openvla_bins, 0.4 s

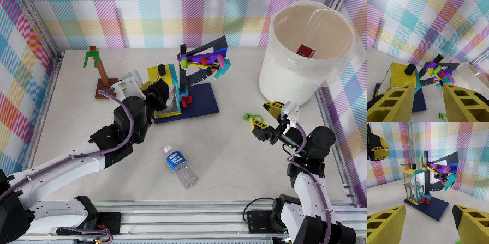R 229 -26 827, -72 -61 32, 69 -63 36, 62. L -82 -112 791, 22 -79 57, 80 -19 -57, 37. Camera 948, -1 -50 -87

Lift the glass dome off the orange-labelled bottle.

128 128 128 128 128 128 172 123 116 158 139 105 177 103
